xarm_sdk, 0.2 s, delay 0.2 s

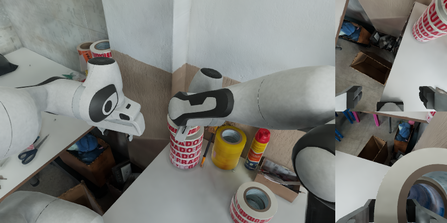R 466 94 259, 2 28 -96, 100 -4 0, 34. L 323 295 318, -1 0 -100, -2 -100 0, 78. Camera -126 -6 873, 73 19 -66, 26 -97 0
right.set_servo_cartesian([466.0, 93.6, 259.1, 179.7, -16.5, 87.5])
right.set_gripper_position(368)
left.set_servo_cartesian([322.9, 294.6, 317.7, -179.8, 0.6, -1.0])
left.set_gripper_position(850)

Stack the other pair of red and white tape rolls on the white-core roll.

right.set_servo_cartesian([405.3, 39.9, 275.3, 180.3, -16.9, 106.6])
right.set_gripper_position(0)
left.set_servo_cartesian([422.7, 282.5, 333.5, -179.9, 0.1, 7.4])
